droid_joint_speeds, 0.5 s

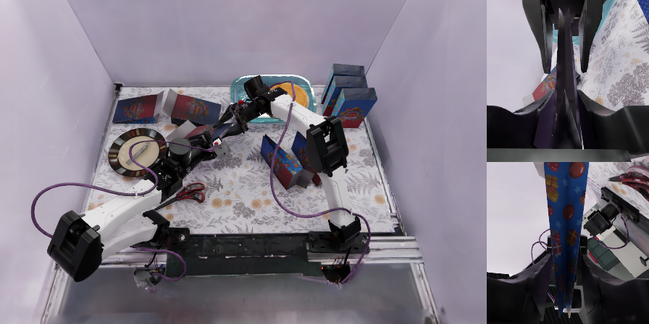R joints 34 130 111 -39 -65 74, 318 110 203, -32 87 -37, -49 -48 -72, 36. L joints -35 52 25 14 -2 47, 294 141 198, 83 -52 -23, -50 -48 -72, 29. Camera -220 27 942, 49 0 -87, 2 -100 1

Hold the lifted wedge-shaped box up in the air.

[0.00, 0.00, 0.00, 0.01, 0.00, 0.01, 1.00, 0.00, 0.00, 0.00, 0.00, 0.00, 0.01, 1.00]
